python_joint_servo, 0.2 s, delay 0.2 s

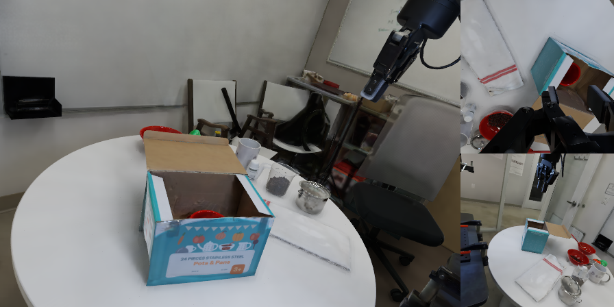R joints 3 -22 -15 -147 6 131 -16, 433 -57 431, 13 17 -98, -4 99 16, 38. Camera 270 496 499, 55 -72 -42, -69 -68 25
arm.servo_j([0.060, -0.391, -0.268, -2.566, 0.102, 2.294, -0.283])
arm.gripper.move(0.038)

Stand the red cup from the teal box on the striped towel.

arm.servo_j([0.135, -0.167, -0.216, -2.503, 0.180, 2.437, -0.217])
arm.gripper.move(0.039)
